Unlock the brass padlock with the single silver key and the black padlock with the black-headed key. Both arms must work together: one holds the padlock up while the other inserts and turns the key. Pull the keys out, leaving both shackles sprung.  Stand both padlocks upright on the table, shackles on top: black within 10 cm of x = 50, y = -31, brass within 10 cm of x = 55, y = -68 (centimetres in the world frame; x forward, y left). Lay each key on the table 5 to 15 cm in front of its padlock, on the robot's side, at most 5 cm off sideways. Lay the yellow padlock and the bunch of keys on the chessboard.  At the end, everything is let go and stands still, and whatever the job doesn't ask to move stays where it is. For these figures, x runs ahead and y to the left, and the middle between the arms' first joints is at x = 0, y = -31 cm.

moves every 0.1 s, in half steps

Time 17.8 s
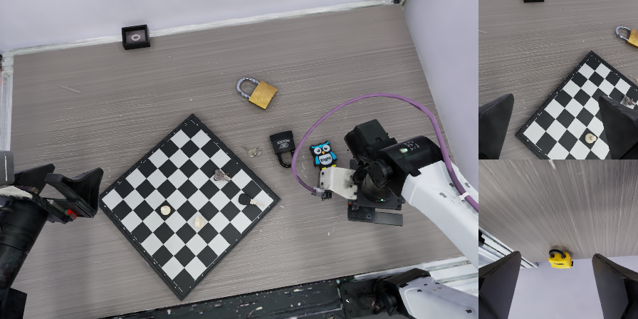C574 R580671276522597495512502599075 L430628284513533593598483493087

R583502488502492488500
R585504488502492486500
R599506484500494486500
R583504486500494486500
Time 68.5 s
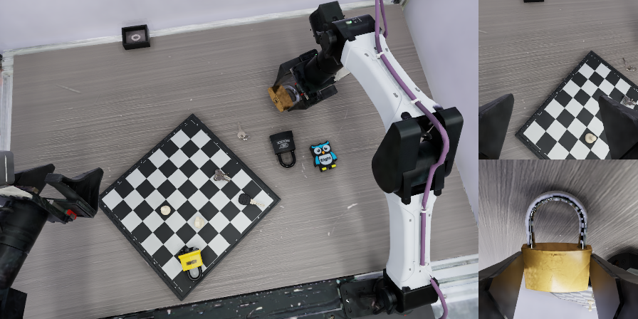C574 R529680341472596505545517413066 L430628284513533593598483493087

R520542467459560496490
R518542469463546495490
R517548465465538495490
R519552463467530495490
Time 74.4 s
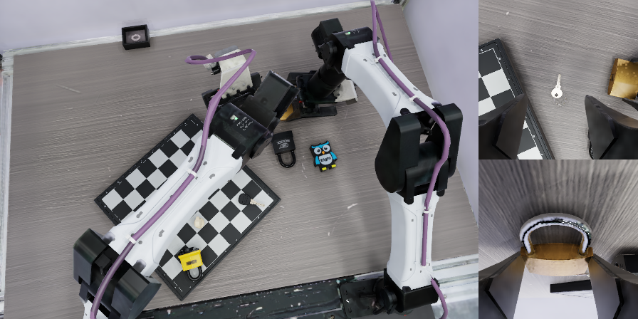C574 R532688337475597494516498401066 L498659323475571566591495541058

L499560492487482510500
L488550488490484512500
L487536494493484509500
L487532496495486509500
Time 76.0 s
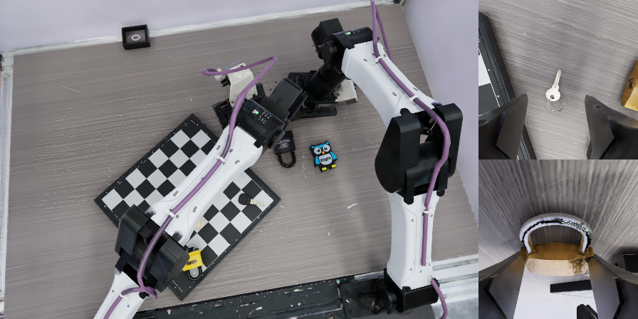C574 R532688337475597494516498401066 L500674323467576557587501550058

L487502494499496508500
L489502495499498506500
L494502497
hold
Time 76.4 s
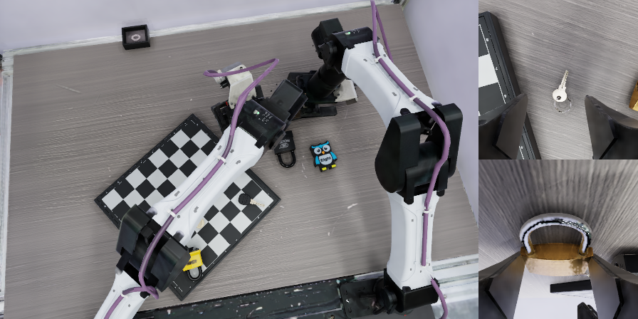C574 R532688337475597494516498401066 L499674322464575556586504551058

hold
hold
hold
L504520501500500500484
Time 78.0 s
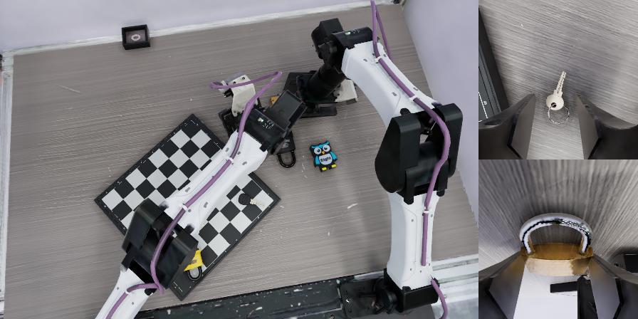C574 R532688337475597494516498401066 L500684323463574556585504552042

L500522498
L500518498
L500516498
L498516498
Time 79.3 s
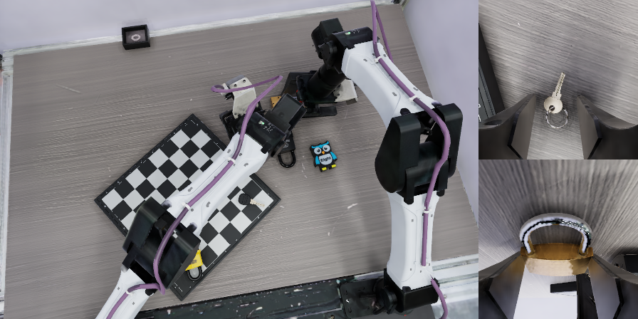C574 R532688337475597494516498401066 L500686323463573557585504552042

L499504496
L501504496
L501504496
L501504496498500498460
L501504496498500498460
L499502496496500501471
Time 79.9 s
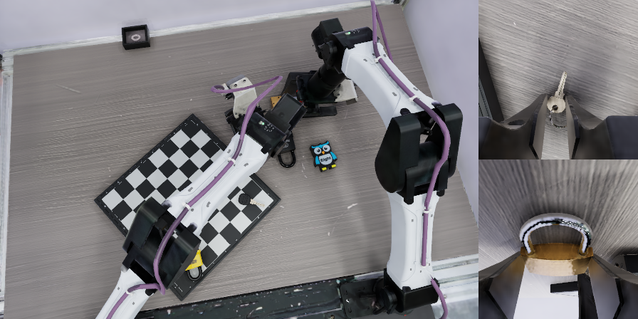C574 R532688337475597494516498401066 L501686323464573557585502552018

L497502494496500501482
L497502494496500501482
L497502494496500501482
L499502494
L499502494
L497502494
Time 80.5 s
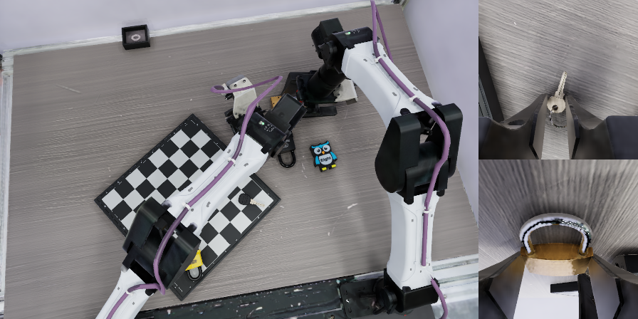C574 R532688337475597494516498401066 L501686323464574557585502552018

L497500494
L497502496
hold
hold
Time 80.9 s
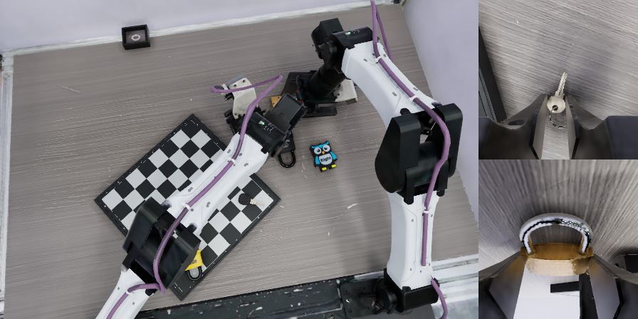C574 R532688337475597494516498401066 L500686323463574556585503552018

hold
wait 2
R486484502500496500490 L502476498502504500490
R473468506502494500490 L501454496502508502490
R448448505508480497490 L499420480505524503490
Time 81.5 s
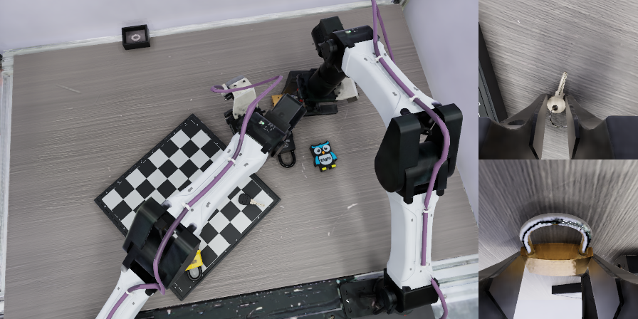C574 R532686339477597496517500401066 L500686322463574556586504551018

R425432500512466498490 L495388466509538507490
R414432476510456499490 L493370452515546506490
R416440451508452499490 L507354463526548498490
R439458442501458496490 L520358483533542493490
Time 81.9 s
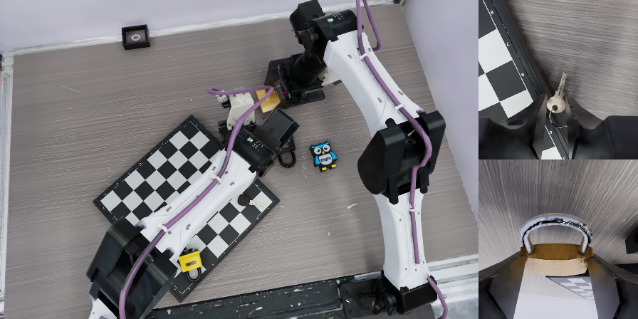C574 R520678338479598500534508406066 L495679309469577556594514533018

R459462437501462496490 L517372479533540493490
R467448438508462497490 L517384479537540491490
R470444446512464500490 L513398478535536491490
R469430436516462502490 L516394470537538491490
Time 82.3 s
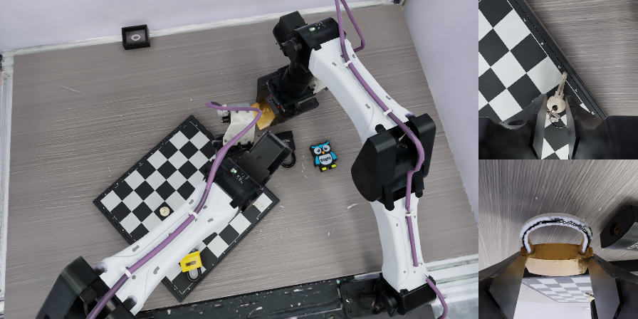C574 R517679329485599495549503413066 L494672299479576562598516514018

R467416436521458505490 L520390471539538487490
R470418444523462505490 L518400473537534487490
R474422441523460505490 L515408466537536487490
R479432438523460505490 L517416463537536487490
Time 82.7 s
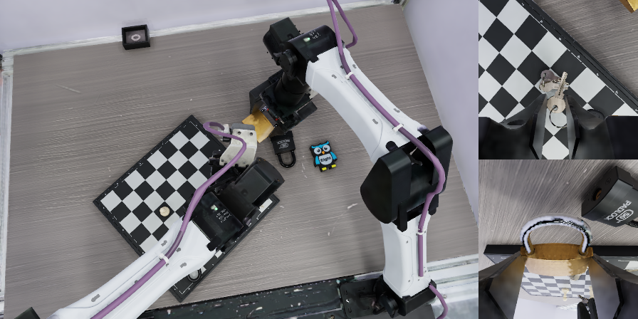C574 R515672319486599498563508423066 L493667288491574567599517496018

R484442442519462503490 L513428464535534487490
R487444435521460503490 L517440463537536487490
R489442437523458505490 L520454467536538485490
R492448441521462505490 L519462475534532485490
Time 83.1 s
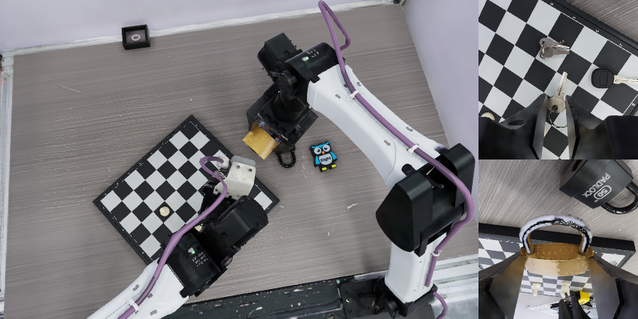C574 R515668309488599501576510435066 L490668276502572569595519477018

R489452463515472506490 L534450513532522483490
R484460490513482508490 L552432553531510479490
R486472502511490507490 L551430564531502477490
R488476502507492507490 L552432567527500478490
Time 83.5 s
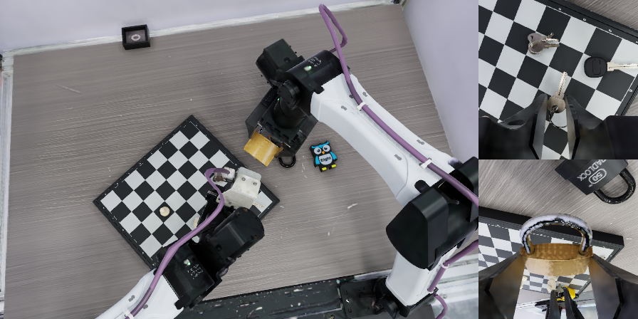C574 R515666306487599504580513442066 L492669275508571570593520469018

R488476500507494507490 L550432568527498478490
R488476498505494507490 L548430570527496478490
R490476497505496505490 L542430567527496478490
R490478497505496505490 L539432563526496480490
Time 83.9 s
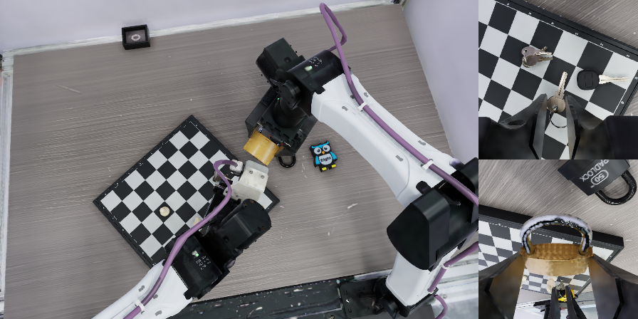C574 R515665306487599505581514443066 L496669278510570570593519468018

R492482499503498504490 L537432561526494480490
R494486499 L537432561526494480490
R496494501 L535434560526494480490
R496496503 L532436558526494482490
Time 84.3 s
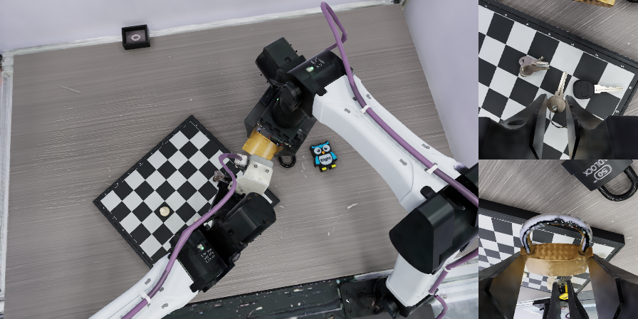C574 R514663306486599506582515444066 L498668280510570571593519468018

R496496503 L530436556526494482490
R498496502 L528436553526494482490
L523436547524494483490
R502506498 L521434546524494483490
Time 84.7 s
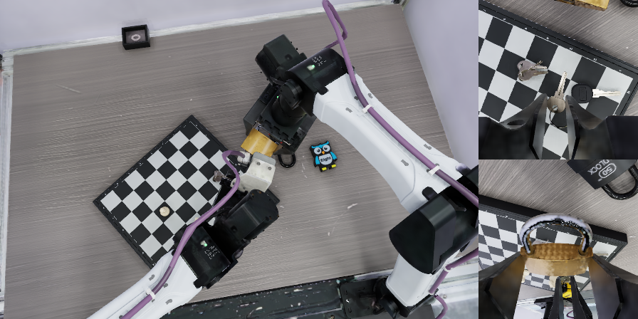C574 R514662306485599507581517444066 L499668281510570571593519468018

R502506498 L521434546526494482490
R502506498 L520442542524494483490
R500506500 L515452534520496485490
R500506500 L514460524516496488490
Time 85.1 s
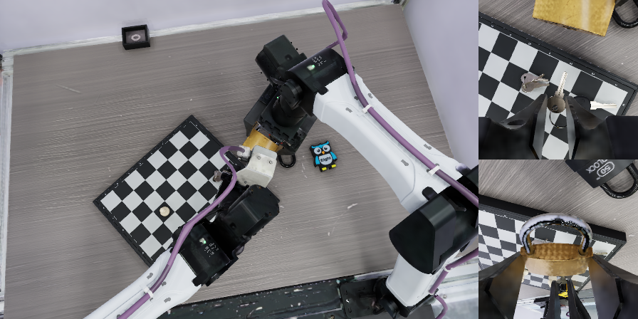C574 R514662306485599507581516444066 L500664285512566574594517470018

R500506500 L511466519513498490490
R500506500 L508474511509498493490
R500506500 L505482503505500495490
R500506500 L502488500
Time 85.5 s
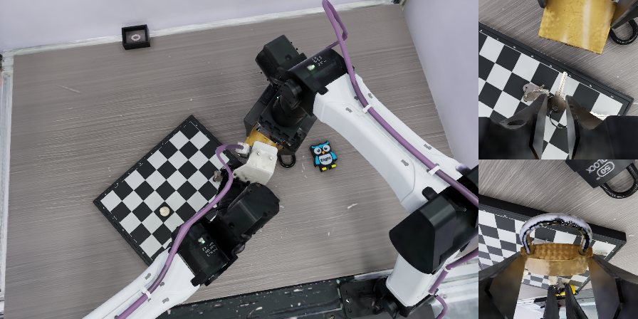C574 R514662306485599507581516444066 L501661287513561578595515472018

R500506500 L502494498
R500506500 L499502496
R500506500 L499506496
R500506500 L499506496
R500506500 L499506496
R500504500 L499506496
R500504500 L499506496
R500504500 L499506496
R500504500 L499506496
R500504500 L499506496
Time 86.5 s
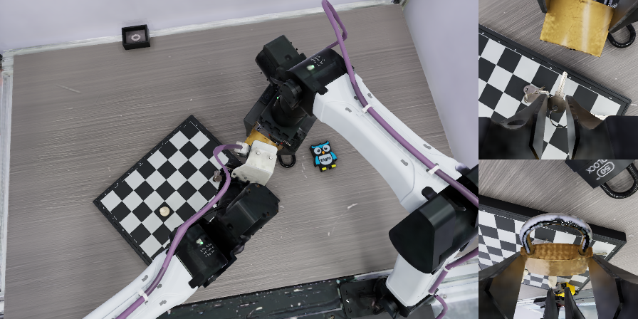C574 R514662306485599506581516444066 L501659288514560579595515472018

L499506496
L499506496
L499506496
L499506496
L503506504494500499490
L508506511492500499490
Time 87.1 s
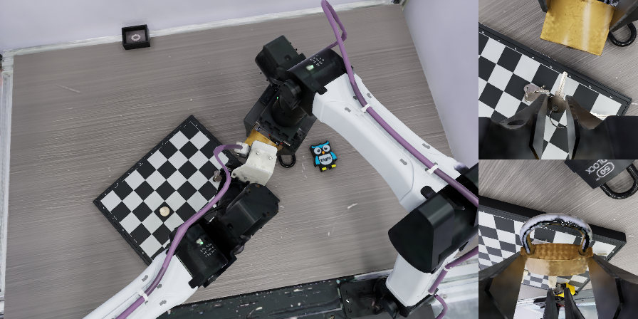C574 R514663306485599506582516444066 L501660287513561578595515472018

L510504511492500499490
L510506517492500497490
L506518517488500500490
L504526516486500500490
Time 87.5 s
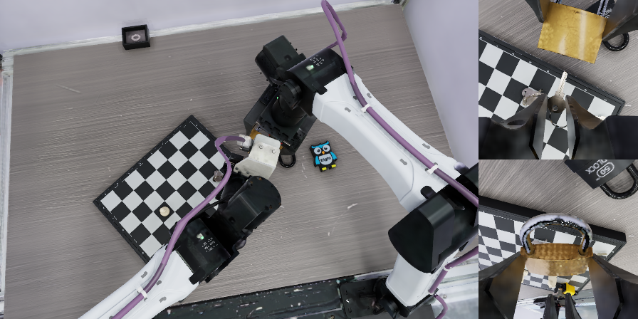C574 R514663306485599506582516444066 L503657289515562577595513471018

L506524515488498502490
L508524513492498501490
L508522511494498501490
L508522513
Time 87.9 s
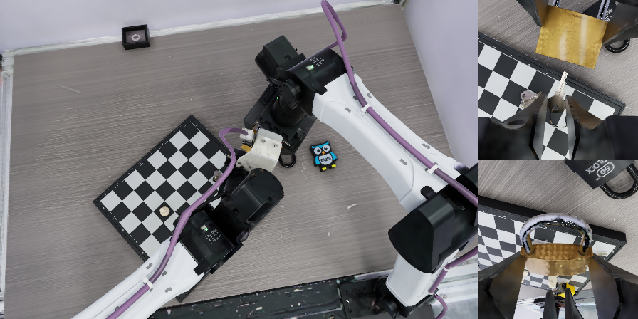C574 R514663306485599506581516444066 L504658290515564575595513470018

L506520511
L506516511
L503516510
L501516508
L501516508
L501518508
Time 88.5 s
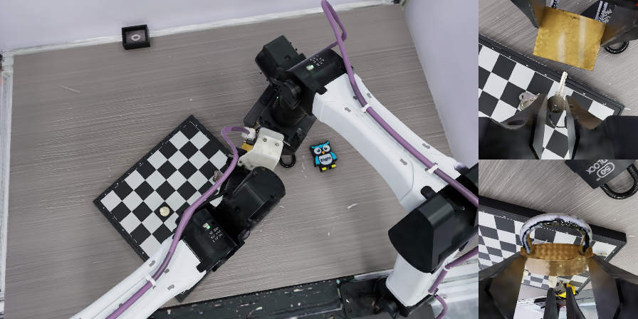C574 R514663306485599506581516444066 L504659291515565575595513470018

L501516508
L501510504
hold
L504494501
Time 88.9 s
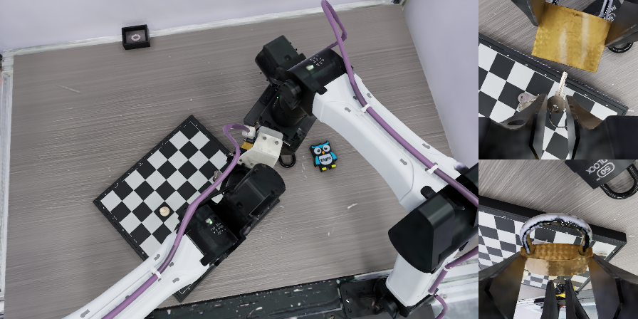C574 R514663306485599506581516444066 L504661292514566574595513471018

L502494502
L502496502
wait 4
L501502504
L501502506
L503502508
L503502510
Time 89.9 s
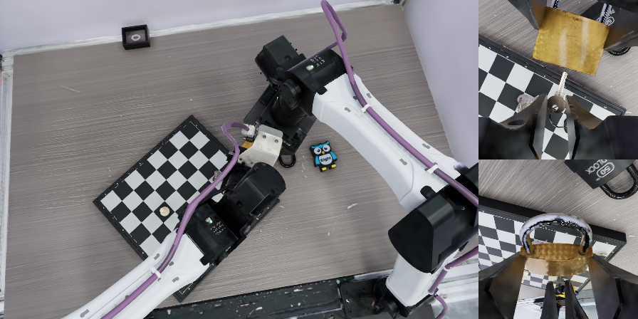C574 R514663306485599506581516444066 L504661292514566574595512471018

L505504509
L505504509
L505502509
L505500509
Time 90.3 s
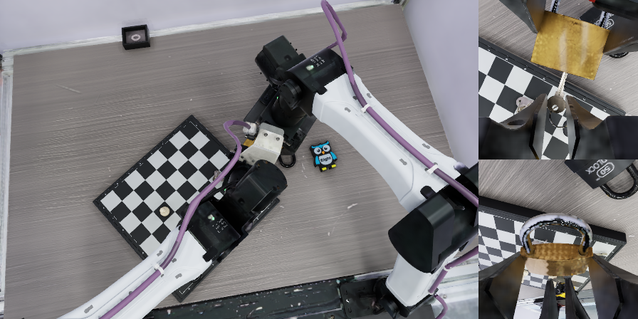C574 R514663306485599506581516444066 L505661293514566574595512472018

L503500506
L503500504
L503500504
L503500504
L503500504
hold
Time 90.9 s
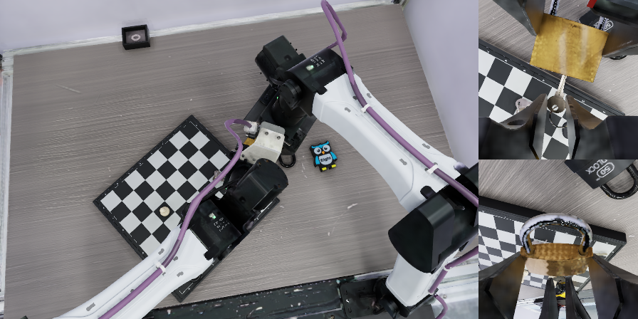C574 R514663306485599506581516444066 L505661293514566574595512472018

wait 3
L502500502502500498490
L503498506
L505498505
L507498509504502497490
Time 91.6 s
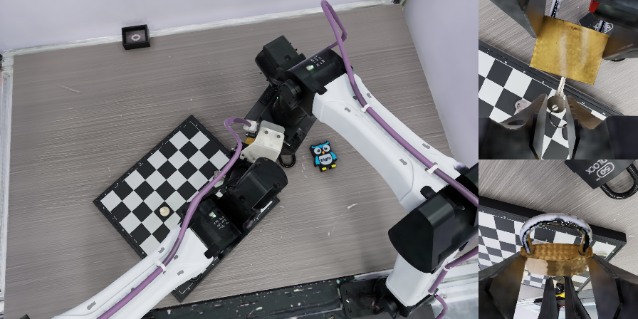C574 R514663306485599506581516444066 L506661294514565574595511472018

L510498511
L510498513
L510498515
L512496514
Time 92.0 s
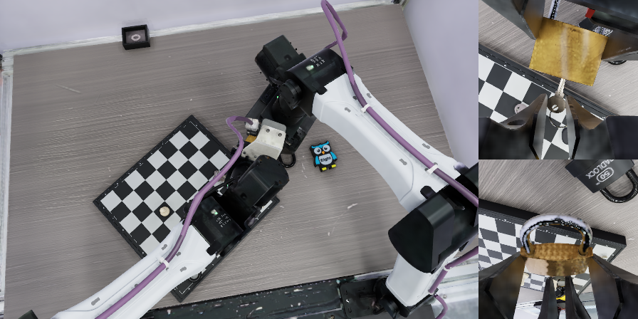C574 R514663307486599508581516444066 L506662295514565574595512472018

R497498494 L514494516
R497498492 L512494512
R497498490497498505490 L511494509
R494498487495498505490 L509494507
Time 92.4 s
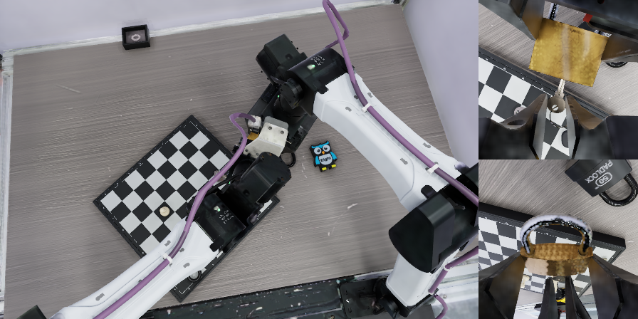C574 R515663307487599509581516444066 L507662296514566574595512471018

R494498487495498505490 L509494507
R494496489 L507490507503500495490
R494494489 L507490507503500495490
R495496491 L507490507503500495490
R495496491 L507490507503500495490
R493494493 L507490507503500495490
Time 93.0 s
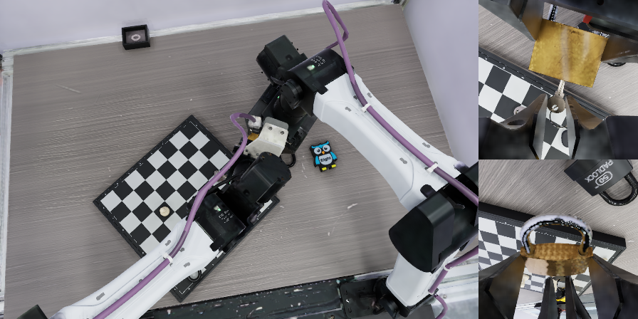C574 R515663307486599508581516444066 L507662296514566574595513471018

R493494495 L507490507503500495490
R495494495 L507490507503500495490
R495494495 L507492507503500495490
R495494495 L507492507
